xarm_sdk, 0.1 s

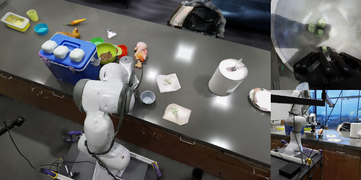R 484 56 18, 1 0 -100, 99 13 1, 23. Camera -138 -203 1141, 49 16 -86, 32 -95 0
arm.set_servo_cartesian([484.0, 56.4, 18.5, 179.6, 0.2, 97.5])
arm.set_gripper_position(222)

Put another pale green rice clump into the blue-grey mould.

arm.set_servo_cartesian([486.6, 57.2, 17.2, 179.9, -0.2, 97.6])
arm.set_gripper_position(228)
